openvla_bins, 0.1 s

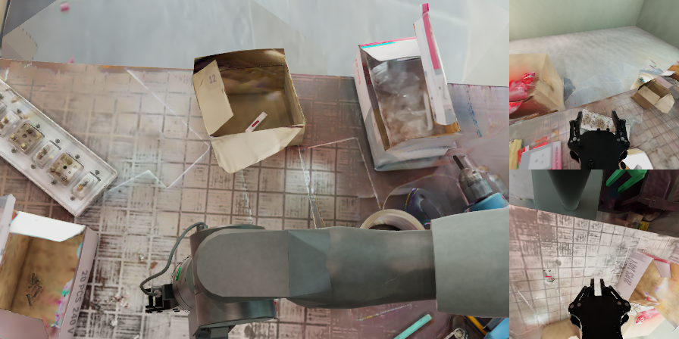R -92 156 887, -27 25 93, -96 0 -28, 13. L -326 -105 809, 30 -56 77, 94 32 -13, 70. Camera 949, 0 -31 -95

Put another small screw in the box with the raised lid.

131 129 129 127 129 126 41 128 128 128 128 128 128 255
